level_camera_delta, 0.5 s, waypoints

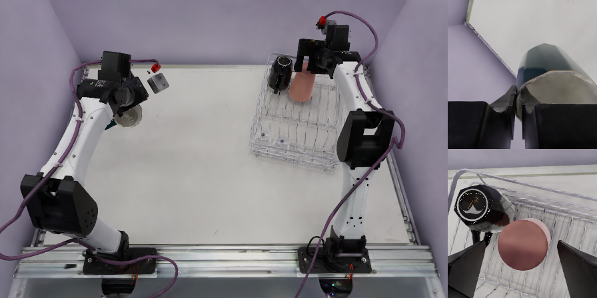R 293 800 771, -12 64 76, 99 14 4, 88. L -288 724 561, -6 78 62, 49 57 -66, 5. Camera 968, 0 87 49, 100 -1 0

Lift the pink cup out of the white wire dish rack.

R500472505513502488500 L456539484478456479495
